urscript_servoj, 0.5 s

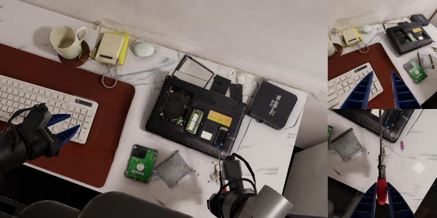R joints -17 -62 48 -138 143 -78 133, 210 -180 110, 17 14 -98, 44 -90 -6, 20. L joints 40 30 15 -129 -100 -48 -42, 255 259 172, 65 -47 -59, -47 -87 17, 36. Camera 144 -34 1177, 22 7 -97, 32 -95 0
servoj([-0.2908, -1.0830, 0.8417, -2.4145, 2.4960, -1.3579, 2.3159]) # right
rq_move(204) # right
servoj([0.6952, 0.5299, 0.2667, -2.2492, -1.7474, -0.8336, -0.7369]) # left
rq_move(166) # left

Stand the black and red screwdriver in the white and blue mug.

servoj([-0.3142, -1.0237, 0.8874, -2.4286, 2.6997, -0.9832, 2.0708]) # right
rq_move(255) # right
servoj([0.1686, 0.6968, 0.0599, -2.0175, -1.4465, -1.1368, -0.8328]) # left
rq_move(170) # left
